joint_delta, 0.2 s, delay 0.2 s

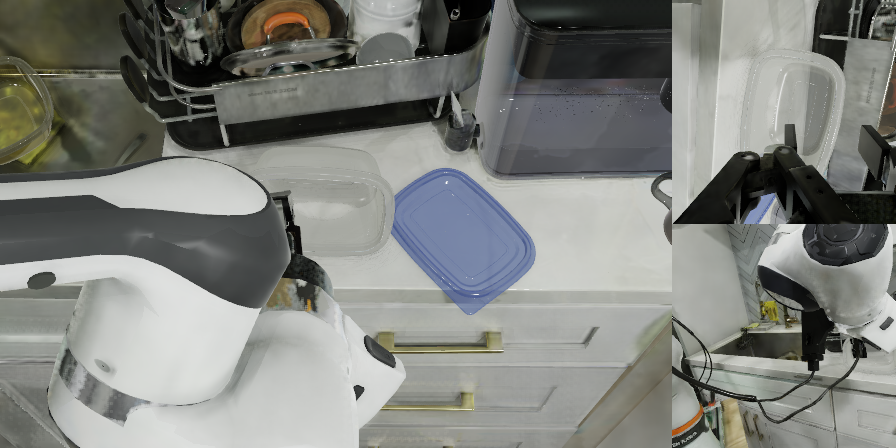R joints 3 -13 -40 -138 58 124 -31, 492 -171 140, 58 53 -61, 39 48 79, 51. Camera 241 -430 782, 39 31 -87, 63 -78 0

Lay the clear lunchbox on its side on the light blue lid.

R516539474512609477467499
